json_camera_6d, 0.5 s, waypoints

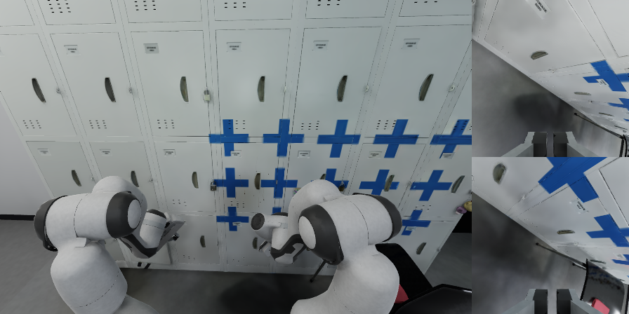R 234 412 1009, 53 55 65, 70 -72 4, 7. L -303 405 1043, 54 53 65, 69 -73 3, 5. Camera 1015, -1 -89 -45
{"right": {"position": [0.234, 0.412, 1.009], "rotation": [-0.488, -0.431, 0.759, 0.696, -0.717, 0.041], "gripper": 0.007}, "left": {"position": [-0.303, 0.405, 1.043], "rotation": [-0.489, -0.434, 0.757, 0.686, -0.727, 0.027], "gripper": 0.005}}

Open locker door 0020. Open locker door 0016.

{"right": {"position": [0.207, 0.458, 1.087], "rotation": [-0.665, -0.384, 0.640, 0.529, -0.848, 0.041], "gripper": 0.000}, "left": {"position": [-0.288, 0.456, 1.125], "rotation": [-0.665, -0.381, 0.643, 0.512, -0.859, 0.020], "gripper": 0.000}}
